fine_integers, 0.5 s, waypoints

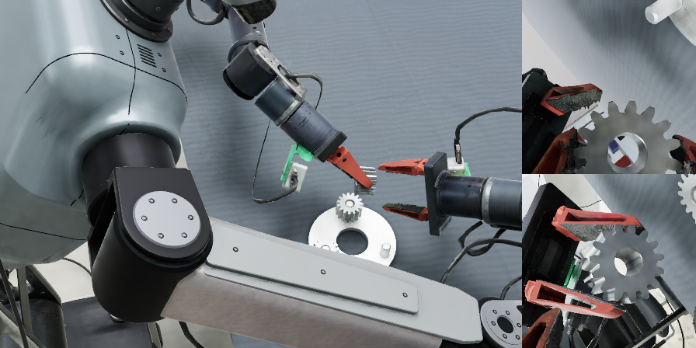R 355 -58 138, -67 62 -41, 1 -54 -84, 57. L 334 -16 118, 56 -68 -47, 13 63 -77, 42. Camera -2 -611 1049, 17 56 -81, 96 -28 0
35548,-5764,13842,-20339,-4405,7734,5679,33439,-1648,11835,-1883,22804,-11329,4210

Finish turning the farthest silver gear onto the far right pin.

34973,-8791,14175,-20374,-8004,4512,5756,33721,-3131,10953,-6275,24262,-11676,0
